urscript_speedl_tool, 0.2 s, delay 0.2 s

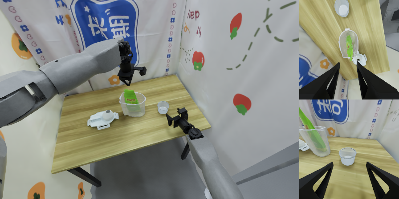R 141 721 519, -45 16 88, 89 1 45, 88. L -126 507 585, 2 100 6, -17 7 -98, 45. Base. Head 10 49. Camera 815, -1 75 66, 100 2 0

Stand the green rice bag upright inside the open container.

speedl(in_tool([0.000, 0.000, 0.000, 0.00, 0.00, 0.00]), a=5) # right
rq_move(0) # right
speedl(in_tool([-0.008, 0.005, 0.004, -0.02, -0.01, -0.01]), a=5) # left
rq_move(125) # left
set_base([0.000, 0.000, 0.00])
set_head([0.00, 0.00])
